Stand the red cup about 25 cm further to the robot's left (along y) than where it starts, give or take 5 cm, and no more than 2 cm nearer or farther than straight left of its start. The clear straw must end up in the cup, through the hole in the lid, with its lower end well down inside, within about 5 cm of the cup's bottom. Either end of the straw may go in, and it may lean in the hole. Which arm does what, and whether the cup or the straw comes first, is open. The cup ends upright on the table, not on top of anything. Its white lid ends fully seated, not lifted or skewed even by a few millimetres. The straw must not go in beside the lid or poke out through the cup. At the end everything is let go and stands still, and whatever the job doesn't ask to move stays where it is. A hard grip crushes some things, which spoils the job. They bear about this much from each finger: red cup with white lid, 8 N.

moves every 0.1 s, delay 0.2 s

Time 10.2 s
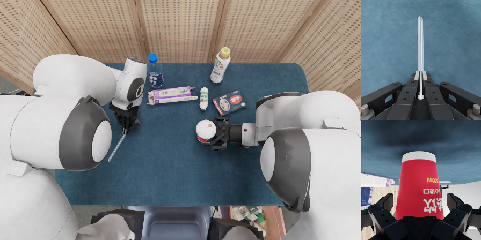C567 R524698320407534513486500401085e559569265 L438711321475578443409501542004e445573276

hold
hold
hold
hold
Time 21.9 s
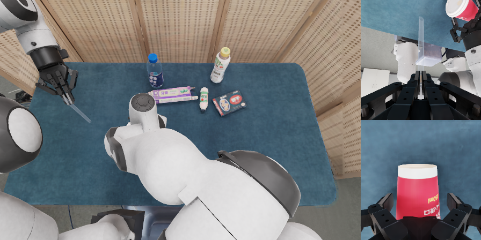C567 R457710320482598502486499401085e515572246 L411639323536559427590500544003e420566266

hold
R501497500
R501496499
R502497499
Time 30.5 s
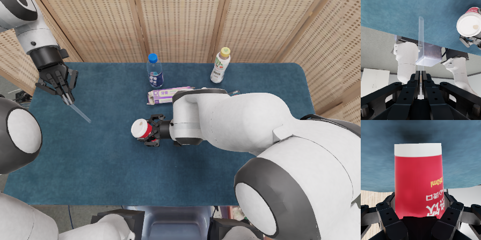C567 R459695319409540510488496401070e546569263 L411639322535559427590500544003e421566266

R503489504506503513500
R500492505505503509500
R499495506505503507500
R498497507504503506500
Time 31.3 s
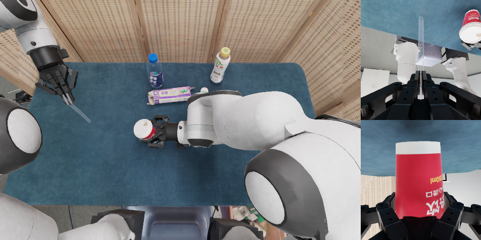C567 R461690318404527511488497401070e550569264 L411639322535559427590500544003e421566266

R499501505503502502500
R498500503
R497499502
R497498502
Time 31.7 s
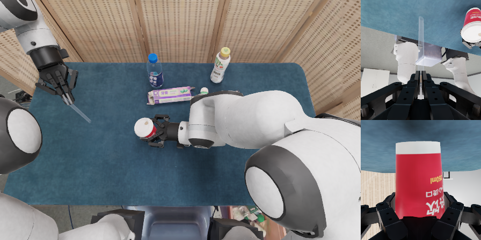C567 R461691319404524514486500401070e551570265 L411639322535559427590500544003e421566266

R497498502
R499499501
hold
hold
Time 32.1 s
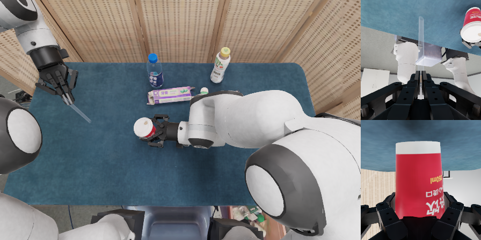C567 R460690320404523514486500401070e551570266 L411639322535559427590500544003e421566266

hold
R501502500500500501500
R500503500500500502500
R500505500500500505500
R499505500501499507500
R499507501501500507500
R500508501501500506500
R501508501501499505500
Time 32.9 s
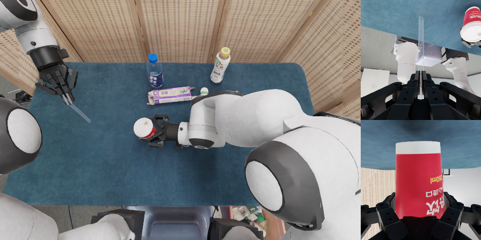C567 R460691319403520514486500401070e551572268 L411639322535559427590500544003e421566266

R501506501501499503500
R504504500
R507503499
R510503498
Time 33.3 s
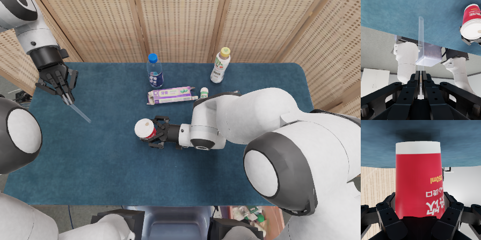C567 R461694320403517515485499401070e552575271 L411639322535559427590500544003e421566266

R512503496
R513504494
R513505492
R512505490500497500500
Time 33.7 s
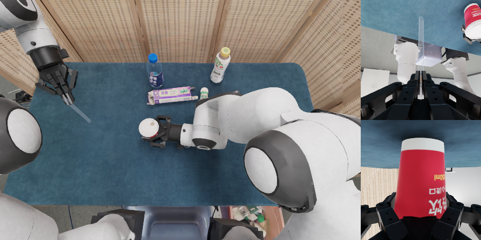C567 R463695321403517517483500401070e553576271 L411639322535559427590500544003e421566266

R510504489500496499500
R507502489500496500500
R505500489500495500500
R504499489500495500500
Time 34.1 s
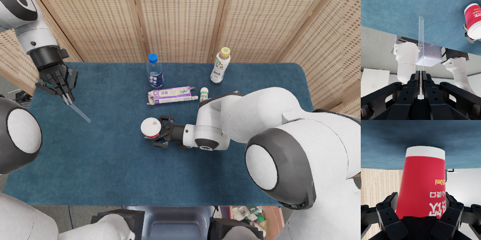C567 R465696322403517518482500402070e554576272 L411639322535559427590500544003e421566266

R503499489500495500500
R504499490500495500500
R503499492500497500500
R503498495
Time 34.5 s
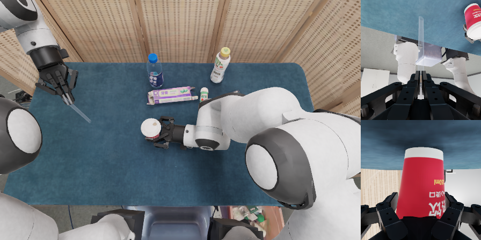C567 R466697320403517515484500401070e554576272 L411639322535559427590500544003e421566266

R501498497
R500497498
R500497499
R500497500
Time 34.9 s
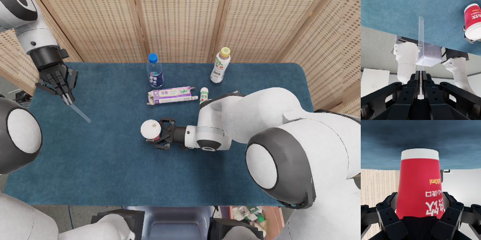C567 R466697319402517514486500401070e554576272 L411639322535559427590500544003e421566266

R500497500
R500497500
R500497500
R500497500
R500498499
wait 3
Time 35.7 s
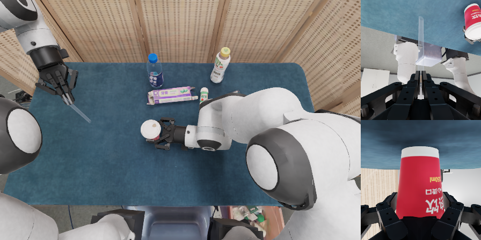C567 R466696319402517514486500401070e554576271 L411639322535559427590500544003e421566266

hold
hold
hold
R499501501500500500515
R499501501500500500515
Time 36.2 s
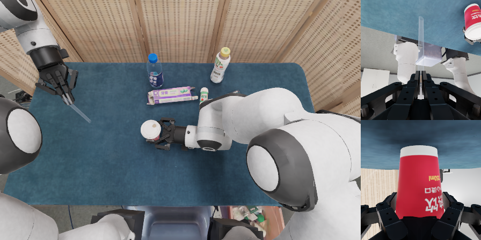C567 R467696319402517514486500401070e554575271 L411639322535559427590500544003e421566266

R499501501500500500514
hold
hold
hold
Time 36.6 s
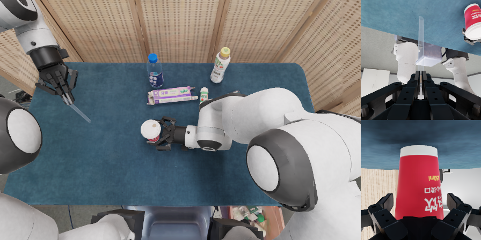C567 R467696319402517514486500401085e554575271 L411639322535559427590500544003e421566266

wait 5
R507501500 L509500500500503500497
R514501498 L518500500500505500497
R527501495 L533499500500509500497
R539500492 L545499499500513500497
R553493488500500500500 L558498498500517500497
R562486486499500498500 L566498497500519501497
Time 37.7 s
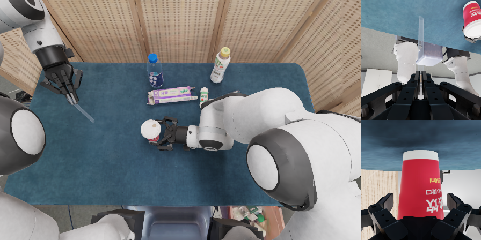C567 R471698319403519514486500401085e556575271 L418639323531558425592500538003e424565266

R559468486498500491500 L572498497501520501497
R551452486497500484500 L573499497501521501497
R538437486497500477500 L573499497501521501497
R530429484497500473500 L572499497500521501497
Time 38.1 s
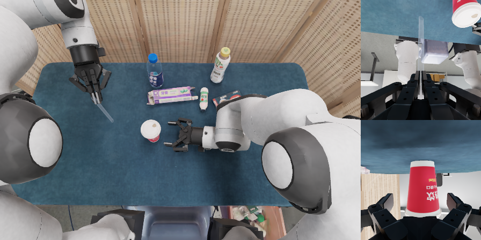C567 R488695318404524513486498401085e559568263 L440638324515559420598499518003e432565267

R527426482497500471500 L568499499500520501497
R527429480497500471500 L564499502500519500497
R526439480498500474500 L554505506500513500497
R526449482498501476500 L545512508499507500497
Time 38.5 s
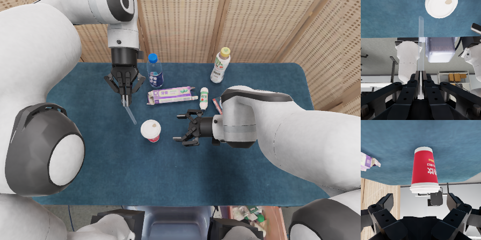C567 R496674318414550511486498401085e557554237 L462638321496560420600500495003e441565267

R523465484498501481500 L526519510
R520476487498501484500 L513524511
R514491489499500489500 L504519510
R510502492499500493500 L502513509
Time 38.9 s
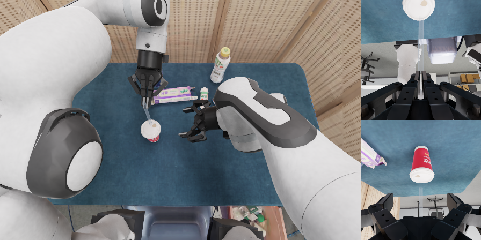C567 R502658315426566510486499401085e556549213 L473641321489560421599501487003e445567269

R508508493499500496500 L501506507
R507511493499500497500 L501502507
R506510494499500497500 L502500507
R506509495 L502500507
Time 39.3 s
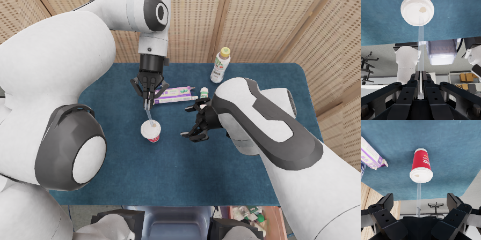C567 R503656314428569510485500401085e556549208 L473645322490559420599501488003e446569271

R505507496 L502500507
R503504498 L502501506
R502501499 L502501504
L502501502
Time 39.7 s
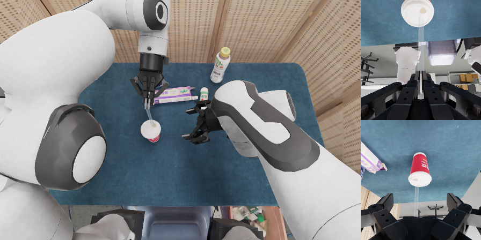C567 R504658313430570510485499401085e555549208 L473644323490560420599501488003e446569272

hold
L501499498
L501497497
L501497497
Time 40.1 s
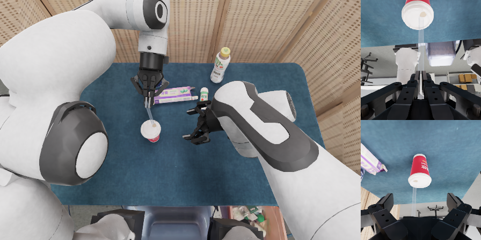C567 R504658313430571510486499401085e555549208 L473645324491559420599501489003e446570273

L502497498
L502498498
L502499498
L501499498
